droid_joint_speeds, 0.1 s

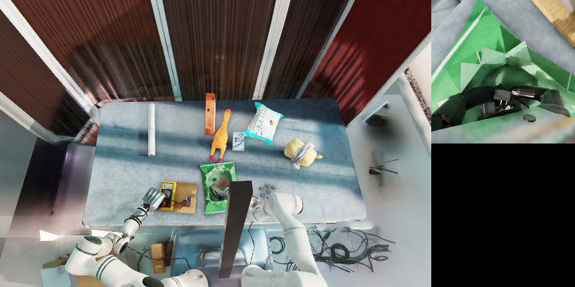R joints 83 -102 -15 -73 -44 45 -2, 405 10 17, -24 25 -94, 74 67 -1, 19, tips 5 97 110, -8 117 140, -16 79 91, -33 80 78, -49 78 65. L joints -31 -78 5 -78 89 53 7, 376 281 40, -2 -28 -96, 92 -39 9, 0, tips -13 100 107, 5 104 142, 11 79 90, 26 80 78, 42 87 67. Camera 51 23 1303, 45 -2 -89, -5 -100 -1

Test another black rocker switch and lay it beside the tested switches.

[0.05, 0.29, 0.36, -0.61, 0.45, 0.30, 0.09, 1.00, 0.000, 0.000, 0.000, 0.000, 0.000, 0.000, 0.000, 0.000, 0.000, 0.000, 0.000, 0.000, 0.000, 0.000, 0.000, 0.00, 0.00, 0.00, 0.00, 0.00, 0.00, 0.00, 1.00, 0.000, 0.000, 0.000, 0.000, 0.000, 0.000, 0.000, 0.000, 0.000, 0.000, 0.000, 0.000, 0.000, 0.000, 0.000]
